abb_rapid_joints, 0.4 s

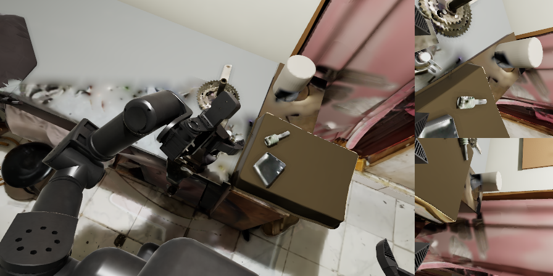R joints 8 -13 -56 -138 -3 56 78, 368 -438 212, 88 39 -28, 40 -92 -1, 94. L joints -44 30 -28 -120 117 73 74, 475 45 186, 64 -39 -66, -52 -86 0, 94. Camera 133 39 826, 40 9 -91, 39 -92 9
T_ROB_R: MoveAbsJ [8.4,-13.1,-56.4,-138.4,-3.4,55.6,78.1], vmax, fine, tool0;
T_ROB_R: g_MoveTo 94.4;
T_ROB_L: MoveAbsJ [-44.3,30.2,-28.3,-120.1,116.5,73.4,74.5], vmax, fine, tool0;
T_ROB_L: g_MoveTo 94.4;

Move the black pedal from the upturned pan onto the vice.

T_ROB_L: MoveAbsJ [-46.0,20.0,-50.0,-121.3,112.9,54.2,89.9], vmax, fine, tool0;
